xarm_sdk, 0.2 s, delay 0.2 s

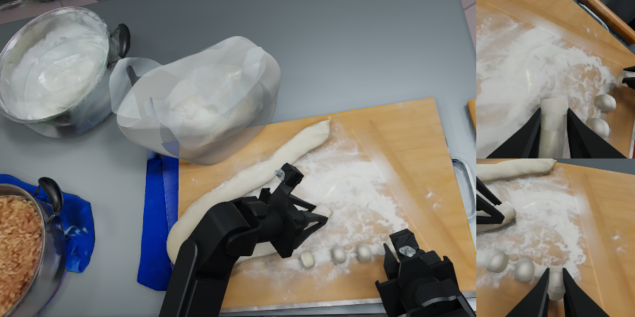R 488 -10 54, 68 41 -61, 52 -85 1, 13. L 522 116 44, 39 -64 -66, -62 -72 32, 26. Camera 358 17 747, 31 33 -89, 23 -94 -27
right.set_servo_cartesian([488.2, -9.8, 53.5, 179.4, -52.3, 32.1])
right.set_gripper_position(111)
left.set_servo_cartesian([522.4, 115.8, 43.8, 154.3, -42.7, -22.8])
left.set_gripper_position(219)

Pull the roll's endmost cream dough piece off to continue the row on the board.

right.set_servo_cartesian([486.2, -3.4, 46.6, 179.2, -52.1, 32.2])
right.set_gripper_position(286)
left.set_servo_cartesian([519.8, 118.5, 44.4, 160.1, -43.6, -27.1])
left.set_gripper_position(368)
